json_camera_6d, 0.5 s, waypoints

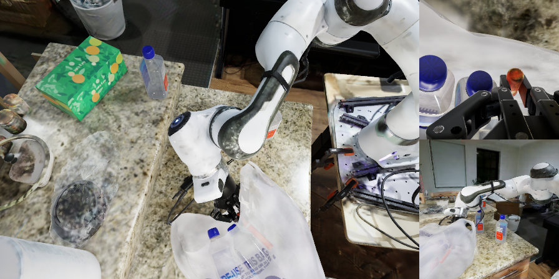R 90 223 756, 45 77 45, 71 -62 34, 18. Camera 808, 1 -44 -90
{"arm": {"position": [0.090, 0.223, 0.756], "rotation": [-0.537, -0.163, 0.828, 0.711, -0.616, 0.339], "gripper": 0.018}}

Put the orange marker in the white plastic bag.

{"arm": {"position": [0.085, 0.223, 0.769], "rotation": [-0.534, -0.241, 0.810, 0.737, -0.603, 0.306], "gripper": 0.000}}
